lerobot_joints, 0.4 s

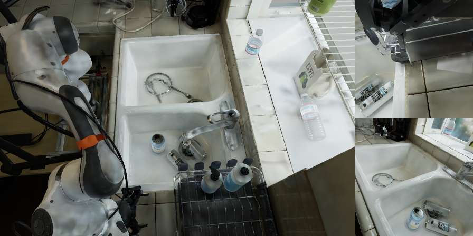R joints -48 12 -25 -103 40 112 -81, 322 -550 142, 49 13 -86, -8 -98 -20, 87. Camera 418 -627 931, 4 45 -89, 100 -9 0
{"j1.pos": -47.5, "j2.pos": 12.3, "j3.pos": -24.9, "j4.pos": -103.3, "j5.pos": 39.7, "j6.pos": 112.3, "j7.pos": -80.6, "grip.pos": 99}

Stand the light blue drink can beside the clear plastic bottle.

{"j1.pos": -37.8, "j2.pos": 12.0, "j3.pos": -23.5, "j4.pos": -99.8, "j5.pos": 19.4, "j6.pos": 105.5, "j7.pos": -56.1, "grip.pos": 100}
